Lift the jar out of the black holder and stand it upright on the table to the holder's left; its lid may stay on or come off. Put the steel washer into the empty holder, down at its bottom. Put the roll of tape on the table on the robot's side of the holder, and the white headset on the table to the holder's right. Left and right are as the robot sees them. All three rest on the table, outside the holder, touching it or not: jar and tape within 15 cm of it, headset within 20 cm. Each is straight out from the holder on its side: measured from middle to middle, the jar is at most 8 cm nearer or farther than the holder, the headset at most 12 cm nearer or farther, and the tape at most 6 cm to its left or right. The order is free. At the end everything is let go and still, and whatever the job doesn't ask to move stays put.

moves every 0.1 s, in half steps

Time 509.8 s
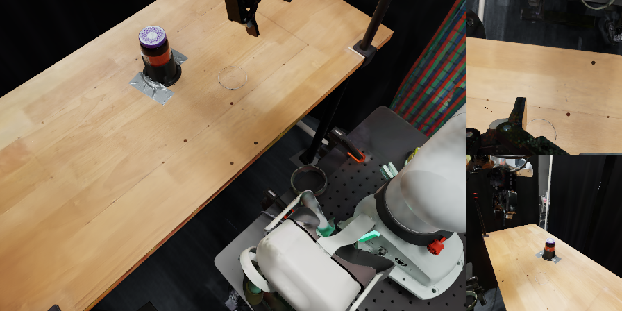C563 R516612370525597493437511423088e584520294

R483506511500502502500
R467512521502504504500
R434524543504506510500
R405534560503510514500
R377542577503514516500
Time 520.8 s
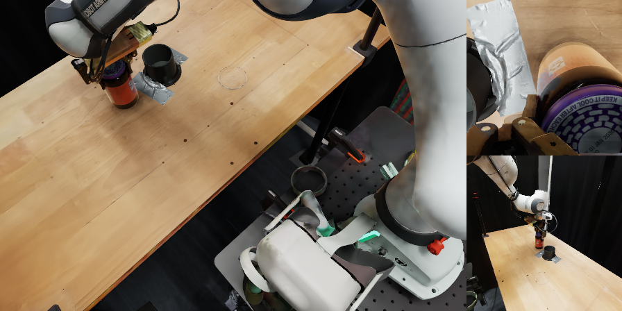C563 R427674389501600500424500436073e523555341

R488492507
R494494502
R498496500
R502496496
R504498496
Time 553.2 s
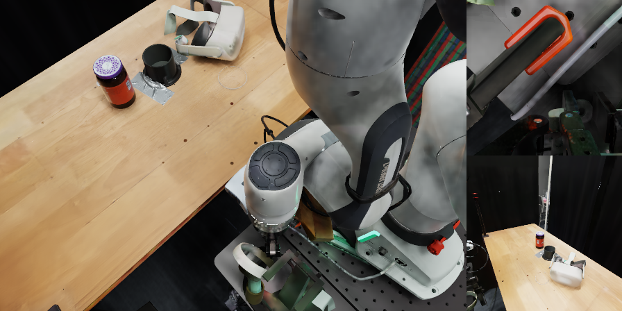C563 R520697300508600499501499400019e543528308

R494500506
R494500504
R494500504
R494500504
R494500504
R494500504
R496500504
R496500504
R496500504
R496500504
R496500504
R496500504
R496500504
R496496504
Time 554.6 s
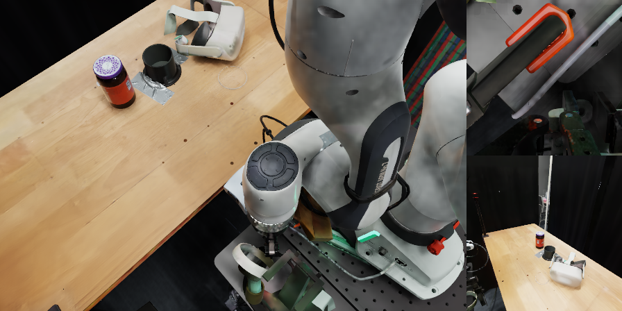C563 R519697300508600500501500400019e543528309

R496490504
R496486504502502496490
R496484504502500494490
R494478504500500494490
R492474502500498494490
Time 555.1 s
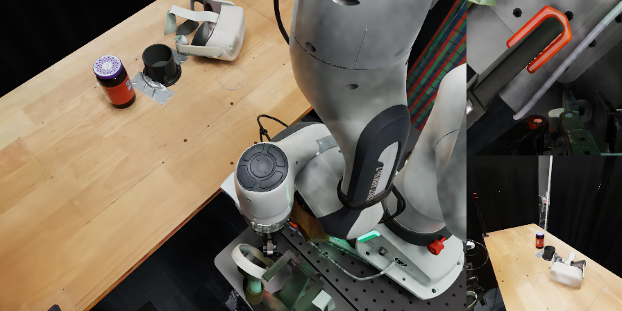C563 R519696300513599500499500400019e546527310

R494470504500498492490
R496468504500496490490
R498460508501496486490
R500454510499496482490
R491436526497496480490
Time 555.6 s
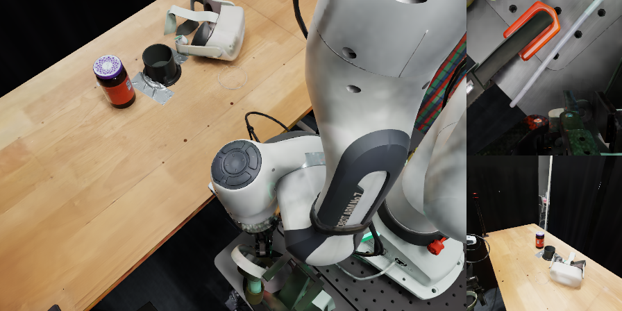C563 R517690299522598500498500400019e554524307

R484422543495496480490
R467404567491498488490
R454392582486500493490
R448390596482500499490
R444392602482500501490
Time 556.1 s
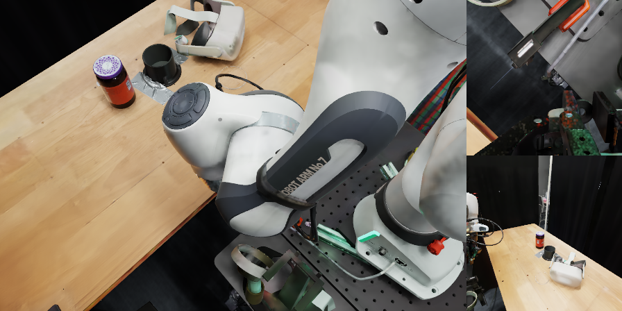C563 R509675309528596496498497400019e565521301

R450416594484500503490
R456438584486500503490
R461458576488498503490
R478476553490498500490
R477488559492496500490
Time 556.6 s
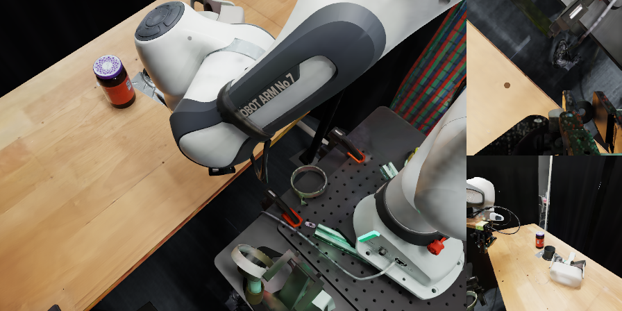C563 R498661326524597492495493400019e568520303

R475498565492496502490
R469502579494494502490
R477504565492496502490
R473508569494496502490
R469510573494494502490
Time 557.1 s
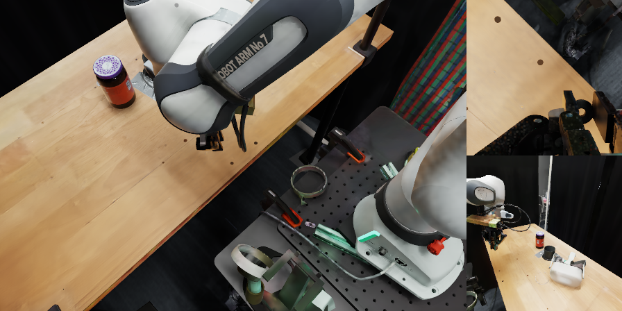C563 R492660337521597492496493400019e565521307

R464510583496494504490
R473512567494494504490
R471514571496494504490
R467514577496494504490
R460514586498494506490
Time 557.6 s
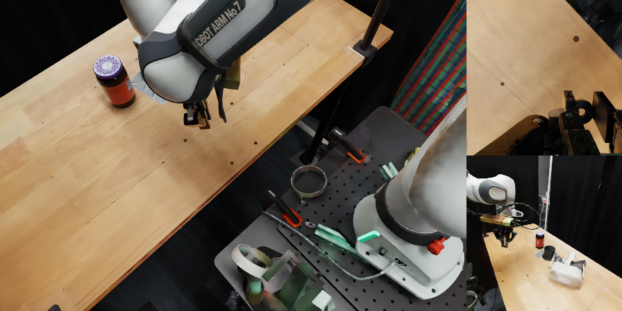C563 R485659349518598494496494400019e560522313

R469516571496494504490
R469518573496494506490
R467518577498494506490
R460516588498494506490
R471516573498494504490
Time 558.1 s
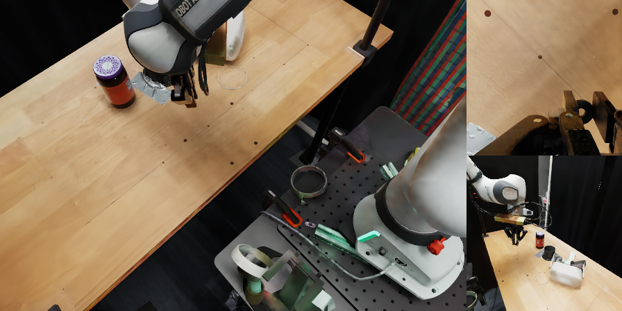C563 R477658363514599495497496400019e554525320

R469518575498494506490e472524555
R467518579498494506490e472526557
R462518586498494506490
R469518571498494506490
R467520571498494506490
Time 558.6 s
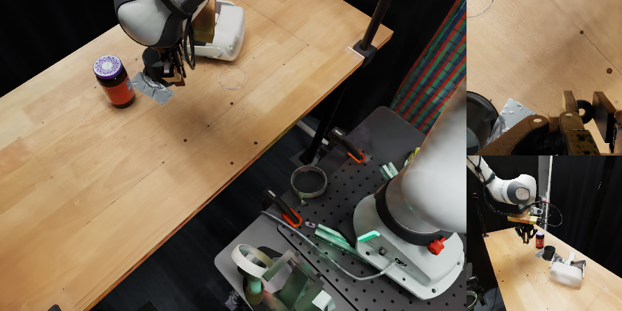C563 R470658377510599497497497400019e551529327

R463520574498494506490
R458518584498494506490
R469520571498494506490
R469522575498492504490
R469522579498492504490
